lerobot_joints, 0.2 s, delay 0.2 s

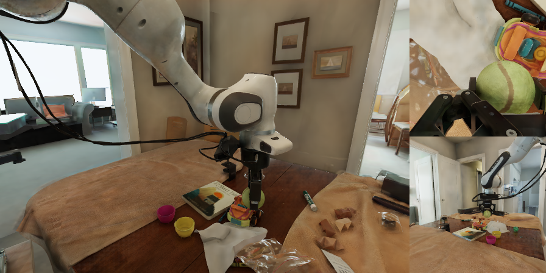R joints -16 29 2 -105 -2 135 41, 635 -160 109, 3 -1 -100, 81 59 2, 64. Camera 197 -440 443, 64 72 -27, 74 -67 0
{"j1.pos": -15.8, "j2.pos": 28.7, "j3.pos": 1.6, "j4.pos": -104.8, "j5.pos": -2.0, "j6.pos": 135.1, "j7.pos": 41.3, "grip.pos": 73}

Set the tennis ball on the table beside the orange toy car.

{"j1.pos": -16.9, "j2.pos": 43.1, "j3.pos": 0.9, "j4.pos": -84.6, "j5.pos": -1.2, "j6.pos": 127.5, "j7.pos": 42.6, "grip.pos": 29}
